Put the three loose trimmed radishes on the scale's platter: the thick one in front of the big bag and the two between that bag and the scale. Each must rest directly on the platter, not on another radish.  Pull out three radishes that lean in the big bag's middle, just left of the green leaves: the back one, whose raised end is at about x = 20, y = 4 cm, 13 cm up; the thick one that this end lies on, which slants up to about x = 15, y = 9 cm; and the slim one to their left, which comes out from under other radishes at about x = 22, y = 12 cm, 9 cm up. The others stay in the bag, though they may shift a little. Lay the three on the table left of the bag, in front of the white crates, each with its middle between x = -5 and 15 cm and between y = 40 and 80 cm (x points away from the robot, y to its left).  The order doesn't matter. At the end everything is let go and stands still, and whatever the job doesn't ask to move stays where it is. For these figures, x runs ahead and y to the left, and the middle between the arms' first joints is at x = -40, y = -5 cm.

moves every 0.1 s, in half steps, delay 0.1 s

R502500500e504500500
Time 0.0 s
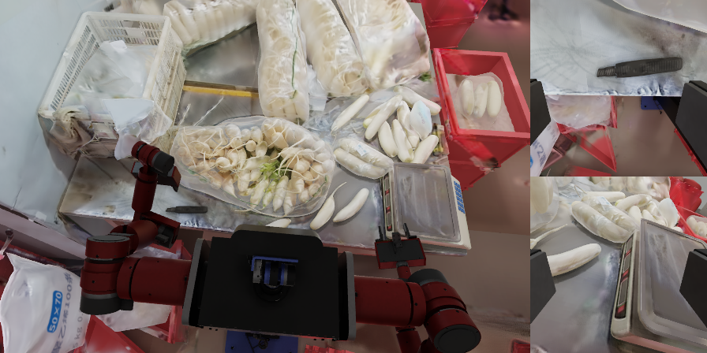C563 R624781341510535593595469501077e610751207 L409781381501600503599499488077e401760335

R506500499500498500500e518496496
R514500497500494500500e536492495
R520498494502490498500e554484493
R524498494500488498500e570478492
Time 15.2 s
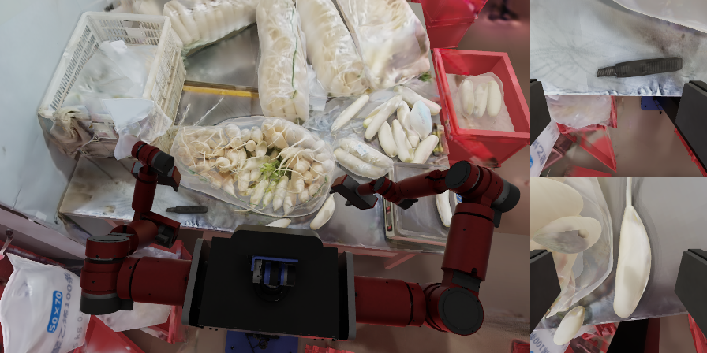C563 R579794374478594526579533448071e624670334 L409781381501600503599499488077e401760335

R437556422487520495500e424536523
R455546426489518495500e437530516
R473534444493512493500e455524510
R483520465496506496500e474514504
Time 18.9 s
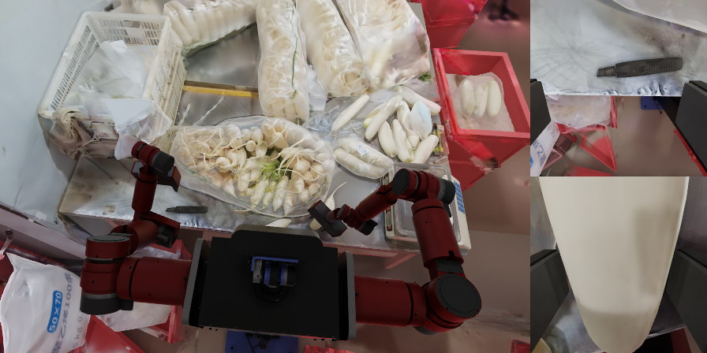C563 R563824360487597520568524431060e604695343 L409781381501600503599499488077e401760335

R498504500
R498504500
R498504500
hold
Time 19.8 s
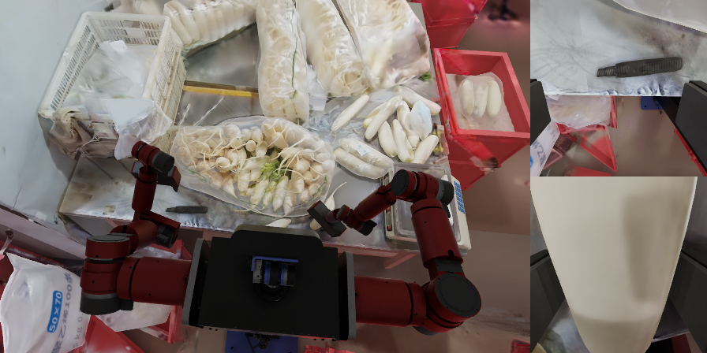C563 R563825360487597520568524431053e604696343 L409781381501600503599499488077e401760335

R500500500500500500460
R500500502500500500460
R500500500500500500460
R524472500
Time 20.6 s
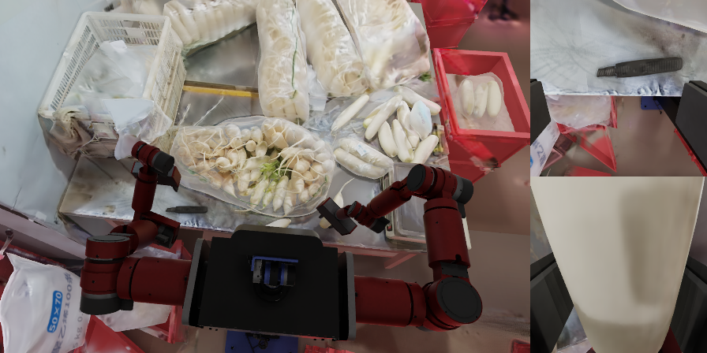C563 R572815359487597520568523431046e612685341 L409781381501600503599499488077e401760335

R561432504
R561434506
R563434504
R537460505
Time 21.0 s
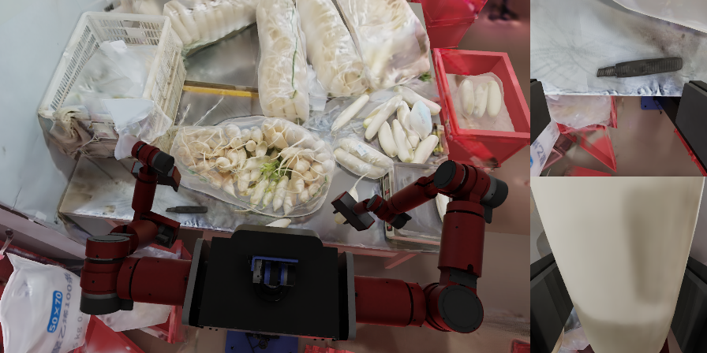C563 R584801359487597520568523431046e622672336 L409781381501600503599499488077e401760335

R513488505
hold
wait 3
R505498506500498502490e508500497
R520494522504492504490e529500491
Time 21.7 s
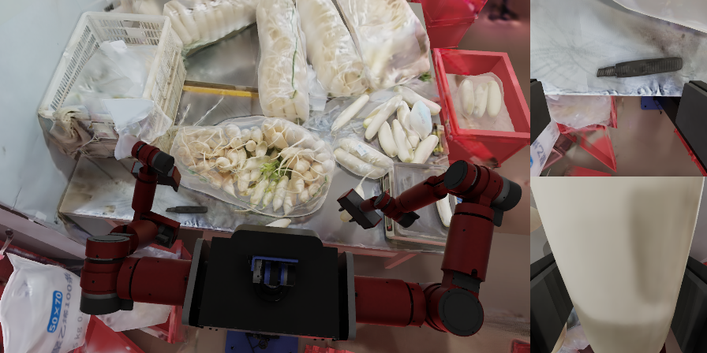C563 R588798360487597520568524431046e626668333 L409781381501600503599499488077e401760335

R546486542508486503490e557500483
R577482553510482503490e580502471
R607480552510478501490e597504459
R642482539510474497490e603504444
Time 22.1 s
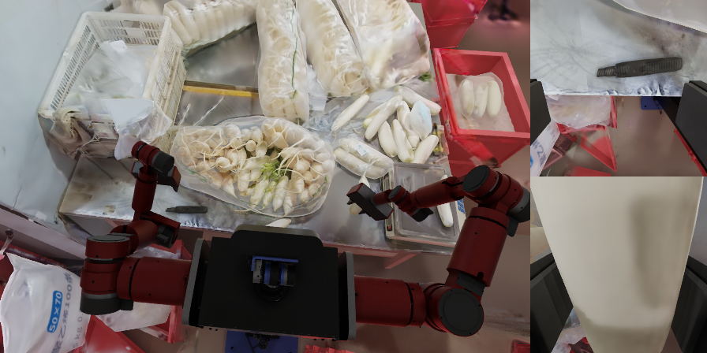C563 R599795368482596523577529443046e638668328 L409781381501600503599499488077e401760335

R671486520509474491490e610510430
R694494494507478485490e605512420
R698500466500480482490e593514417
R686506443494484482490e577514419
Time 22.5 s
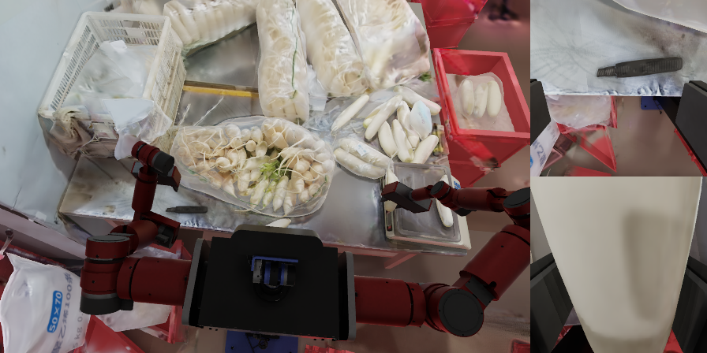C563 R635793369484596524589524462047e659670315 L409781381501600503599499488077e401760335

R663508435493488485490e561512426
R625508438493492489490e543510440
R575504459495498492490e525506462
R529500483e509502485
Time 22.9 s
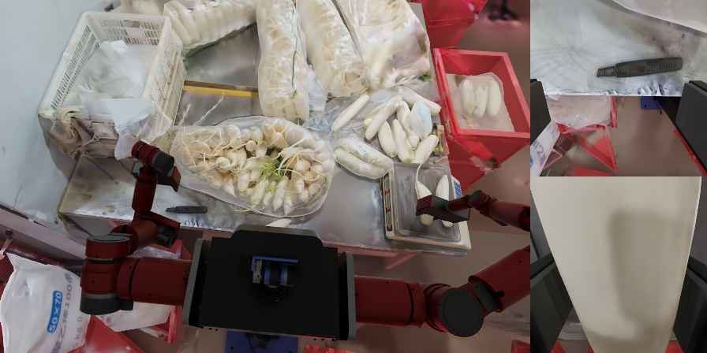C563 R665794357492598517595513470047e670672301 L409781381501600503599499488077e401760335

R504498500
R500500500
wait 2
R500504500
R500508500
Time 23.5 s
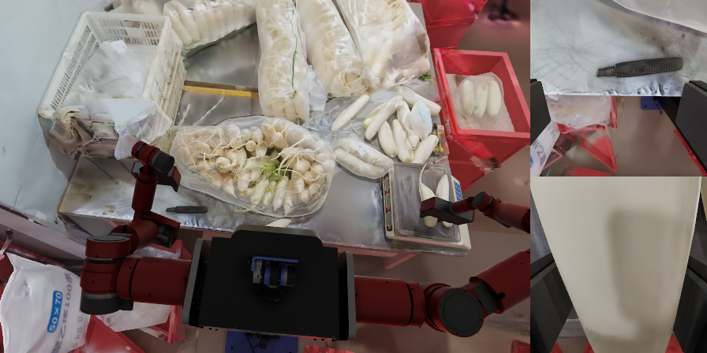C563 R667794356493598517594512469047e671672300 L409781381501600503599499488077e401760335

R500508500
R500506500502498502490
R500506502
R500506500
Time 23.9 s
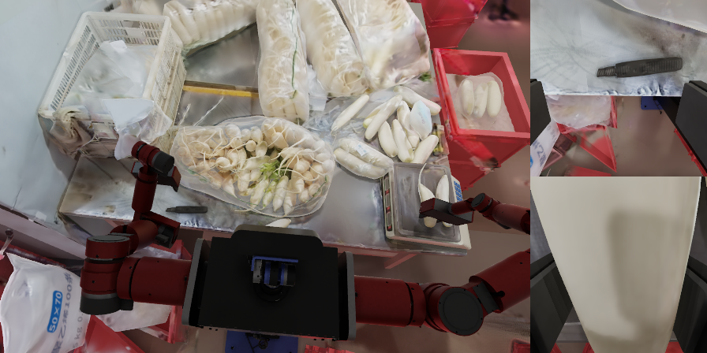C563 R667796356493598517595512470047e672674300 L409781381501600503599499488077e401760335

R500506500
R500504500
R500504500
R500504502
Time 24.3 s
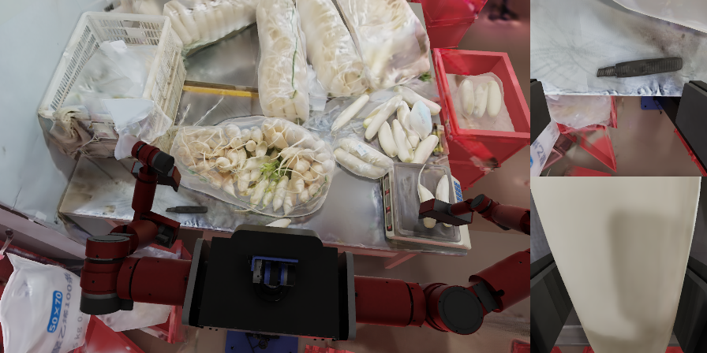C563 R667797355492598518595513470047e672675300 L409781381501600503599499488077e401760335

R500504500
R500504500
R498506500
R498506502
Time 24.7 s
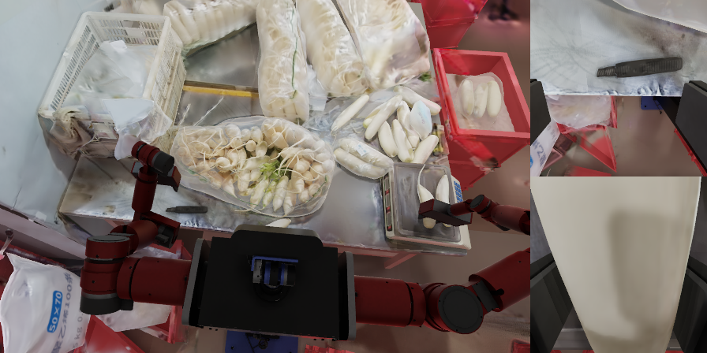C563 R667798355493598518595513470047e672675300 L409781381501600503599499488077e401760335

R500504502
R500504500
hold
hold
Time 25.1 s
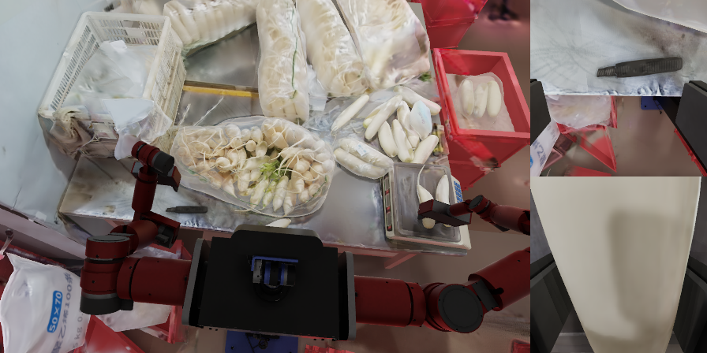C563 R667799355493598518595513470047e672676301 L409781381501600503599499488077e401760335

hold
hold
R500500500500500500518
R500500500500500500518
R500500500500500500513
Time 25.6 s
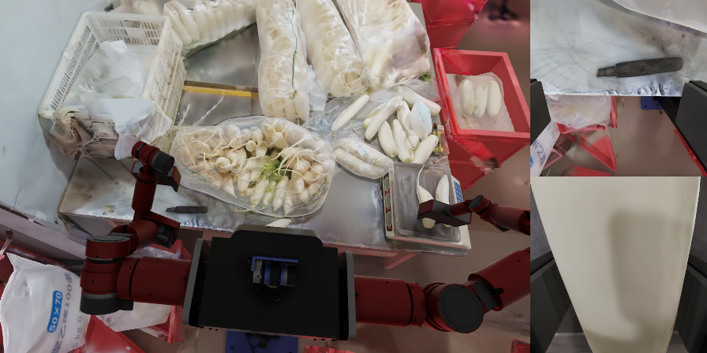C563 R667799355493598518595513470050e672676301 L409781381501600503599499488077e401760335

hold
hold
hold
R500462500
R500424500
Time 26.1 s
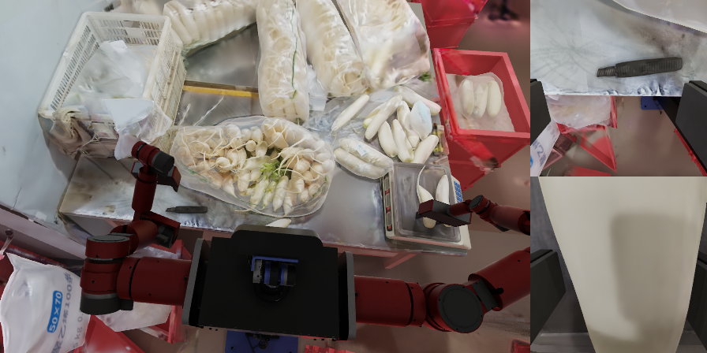C563 R667798355492598517595513470065e672675300 L409781381501600503599499488077e401760335

R503408506
R503408508
R501446506
R501484506
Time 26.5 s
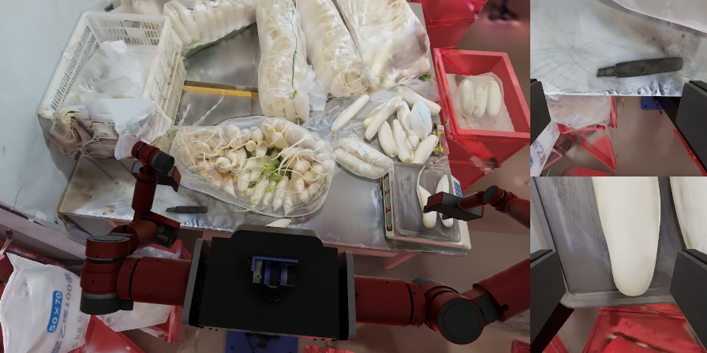C563 R667782355492598517595513470065e671666294 L409781381501600503599499488077e401760335

hold
hold
R490500503498494498500e495498511
R461502516495472494500e483496536
R419506532491444489500e464498568
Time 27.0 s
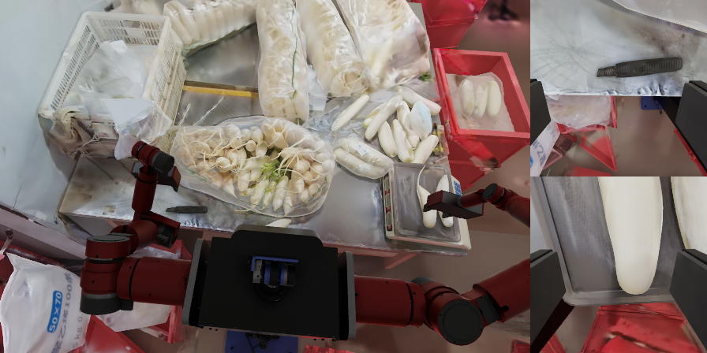C563 R665780356493598516596511476065e669665296 L409781381501600503599499488077e401760335

R377514539487420485500e445504597
R337526537485402485500e426514615
R306538526485392487500e409530623
R282546508485386491500e397548620
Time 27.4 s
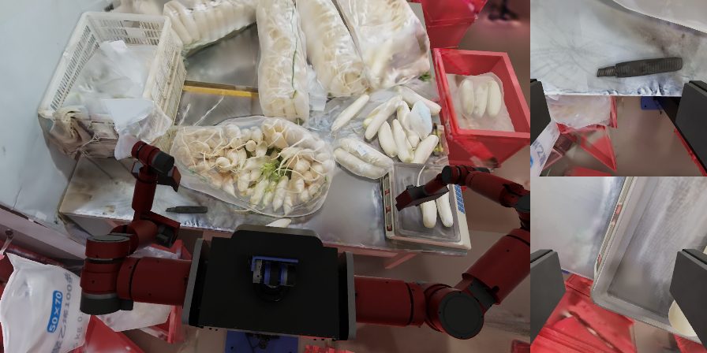C563 R637784364497600504593501537065e656667315 L409781381501600503599499488077e401760335

R268550489488386497500e390562609
R264548472490392505500e386570593
R277538456493404509500e394572572
R307526450497422512500e408566551
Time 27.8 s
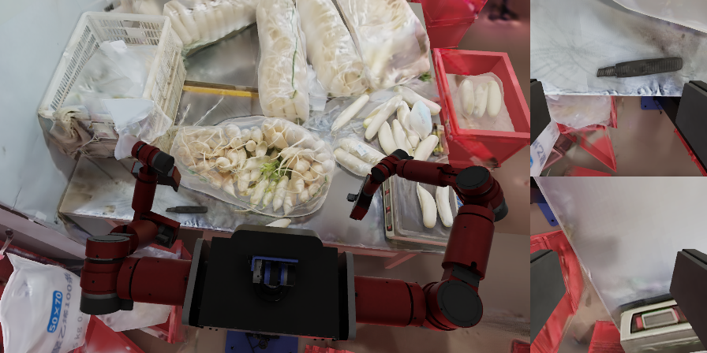C563 R591793361500600495537505593064e635679335 L409781381501600503599499488077e401760335

R349516454499442512500e431550531
R411508468499466508500e455532516
R465502487498488504500e482512506
R494500497
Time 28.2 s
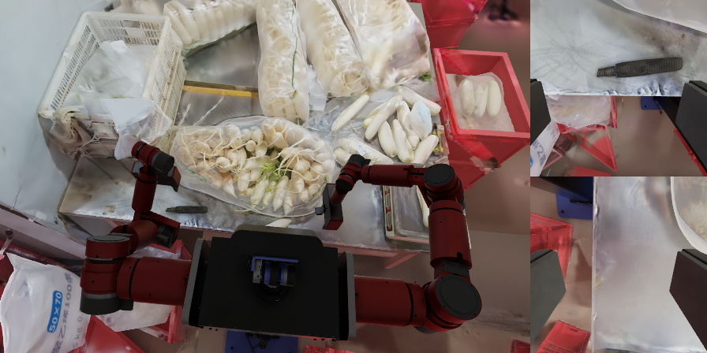C563 R565796353495600493501507600064e622688342 L409781381501600503599499488077e401760335

hold
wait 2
R488506499500496500500e486502503
R455524494498488502500e455510508
R415542490499478506500e415520510
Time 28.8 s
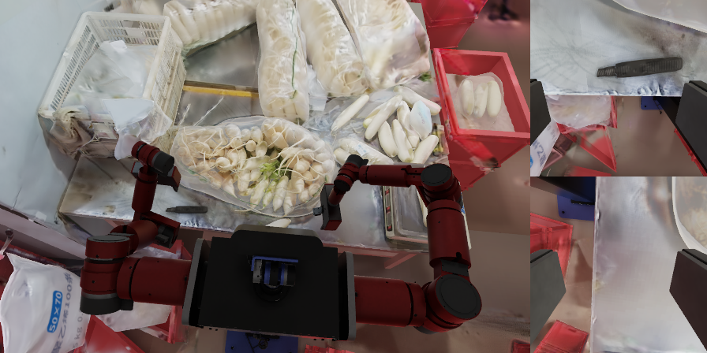C563 R562797353495600493498507600064e618689342 L409781381501600503599499488077e401760335

R380552489503468510500e384526507
R359552491509462511500e367526494
R347542494515462513500e364524482
R347526496517464514500e377520473
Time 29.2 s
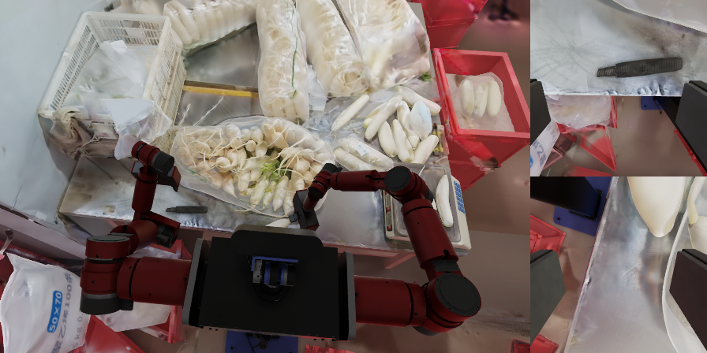C563 R536807352488599495475502597064e596693343 L409781381501600503599499488077e401760335

R369512494517470514500e403514471
R415504494511482509500e440506477
R468500497504492504500e477502490
R494500499
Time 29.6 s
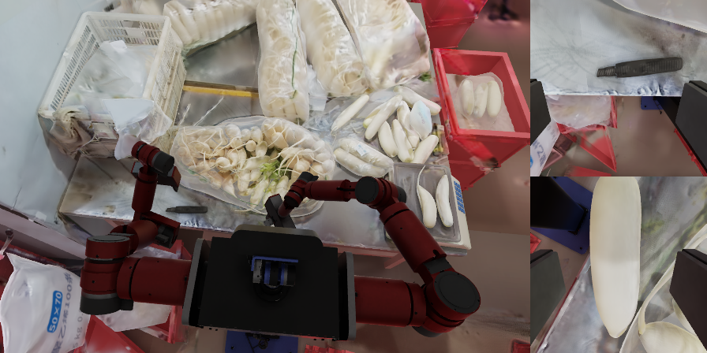C563 R513809351480598502459490591064e578696338 L409781381501600503599499488077e401760335

hold
hold
hold
R503532506e498530500
R503590508500502500500e492582497
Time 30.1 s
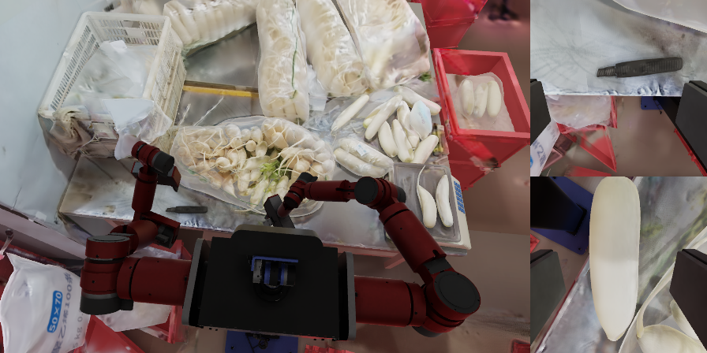C563 R513811352480598503458489590064e577698338 L409781381501600503599499488077e401760335

R502604500e489592491
R501556492e493550493
R499512494
hold
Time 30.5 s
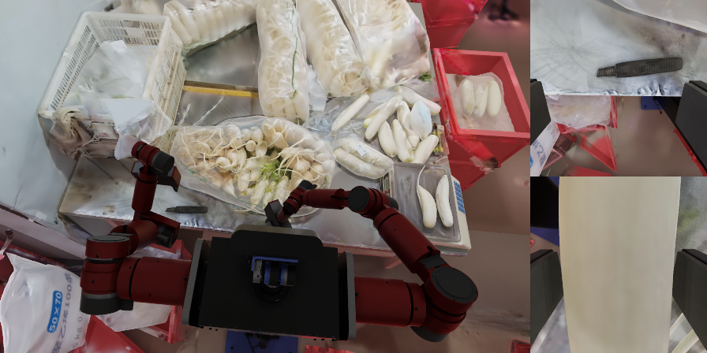C563 R514825352480598503459489591064e576710337 L409781381501600503599499488077e401760335

hold
hold
R500500500500500500460
R500500500500500500460
R500500500500500500460
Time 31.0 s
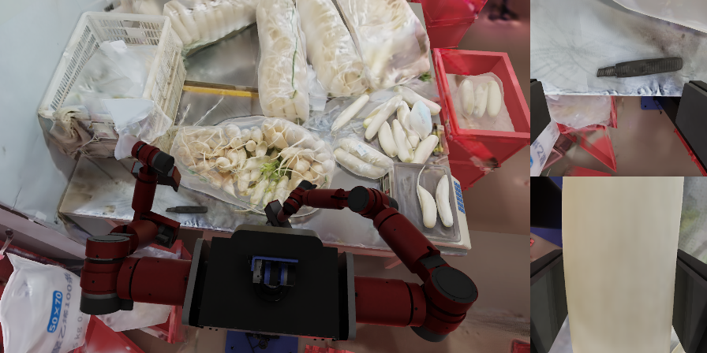C563 R514825352480598503459489591048e576710337 L409781381501600503599499488077e401760335

R500500500500500500460
R500500500500500500460
R500500500500500500460
R518460482
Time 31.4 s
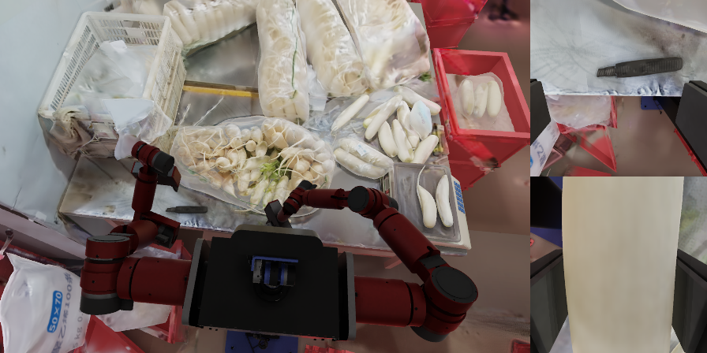C563 R514825352480598503459489591048e577708337 L409781381501600503599499488077e401760335

R535420467
R546404472
R546404472
R543404470
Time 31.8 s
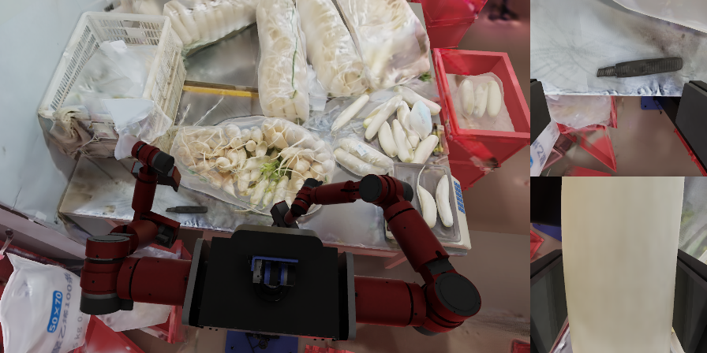C563 R520809345480598502459490591048e581691338 L409781381501600503599499488077e401760335

R541404470
R541402470
R543402468
R543404468
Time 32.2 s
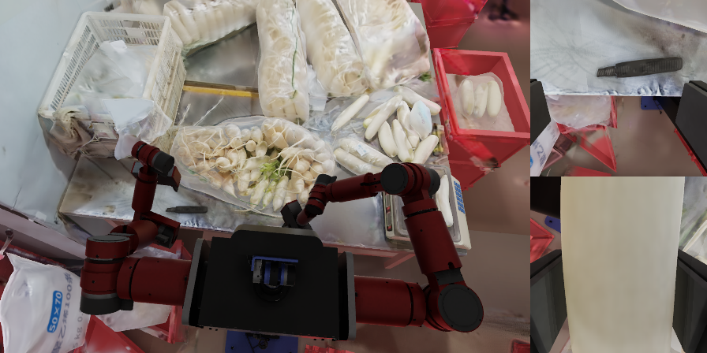C563 R528792338480598502459490591048e587672335 L409781381501600503599499488077e401760335

R541404468
R523442486
R504482502
hold
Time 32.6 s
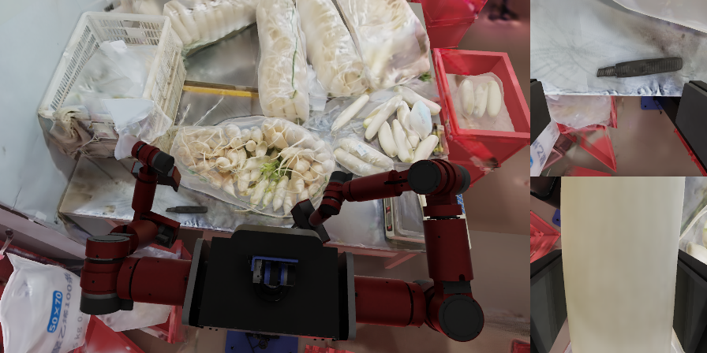C563 R536775332480598503459489591048e596656328 L409781381501600503599499488077e401760335

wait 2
R516504523498514498490e510502503
R561516579496552498490e537508509
R630530645494600497490e574514515
R708540682491636495490e604522515
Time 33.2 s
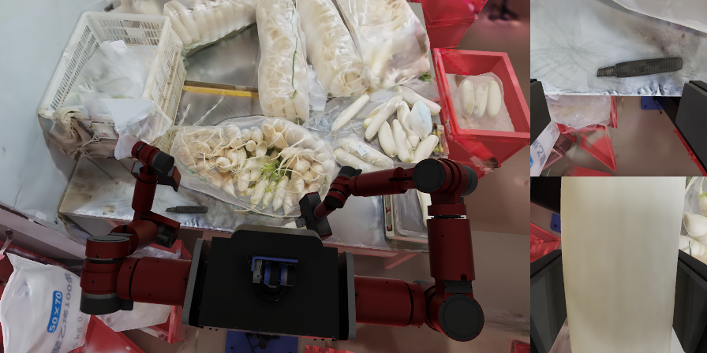C563 R545777344482598506486492599048e602657329 L409781381501600503599499488077e401760335

R778550681494658497490e623530509
R682532598498594498490e577520503
R707532569500592496490e578522495
R804542572504636496490e607534486
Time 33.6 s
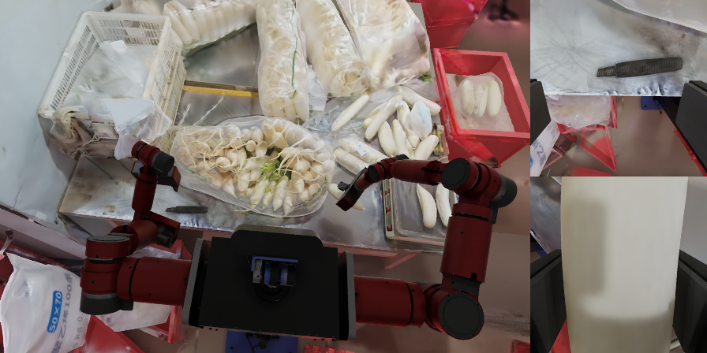C563 R589785373493599514570495571048e621662331 L409781381501600503599499488077e401760335

R708528535504586496490e573522487
R685522503504570496490e561520484
R718522494506586495490e568524480
R669516484503562494490e553520483
